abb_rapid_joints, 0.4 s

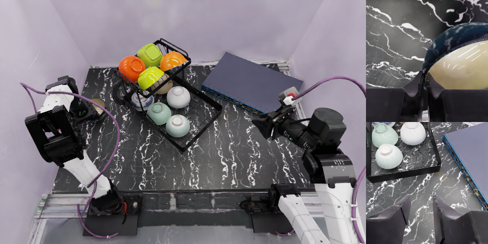R joints 2 34 48 -32 -32 -9, 219 -209 288, 79 56 -27, 58 -82 0, 30. L joints 24 109 84 -59 -2 -101, 362 432 82, 8 7 -99, 81 57 10, 4. Camera -126 25 850, 51 2 -86, 0 -100 -2
T_ROB_R: MoveAbsJ [2.1,34.1,47.8,-32.1,-32.0,-8.9], vmax, fine, tool0;
T_ROB_R: g_MoveTo 29.9;
T_ROB_L: MoveAbsJ [23.5,108.6,83.7,-59.3,-1.8,-101.2], vmax, fine, tool0;
T_ROB_L: g_MoveTo 4.3;

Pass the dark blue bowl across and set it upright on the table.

T_ROB_R: g_MoveTo 29.6;
T_ROB_L: MoveAbsJ [23.2,110.1,80.7,-54.8,-1.4,-101.0], vmax, fine, tool0;
T_ROB_L: g_MoveTo 0.0;
